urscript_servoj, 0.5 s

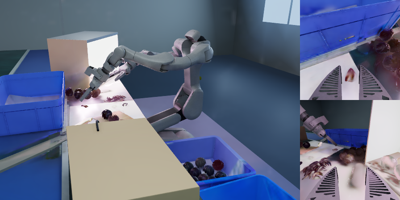R joints -119 -55 36 -135 64 -37 7, 539 -253 95, 84 43 -34, 45 -89 -1, 84. L joints 7 17 54 -54 -61 68 0, 793 44 67, 56 -31 -77, -48 -88 1, 54. Camera 954 1751 657, -32 -88 -34, -94 34 0
servoj([-2.0844, -0.9532, 0.6288, -2.3640, 1.1156, -0.6387, 0.1257]) # right
rq_move(76) # right
servoj([0.1147, 0.2933, 0.9408, -0.9447, -1.0560, 1.1867, 0.0019]) # left
rq_move(140) # left

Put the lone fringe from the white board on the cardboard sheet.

rq_move(73) # right
servoj([0.1621, 0.2773, 1.0052, -0.8995, -1.0040, 1.0740, -0.0654]) # left
rq_move(188) # left
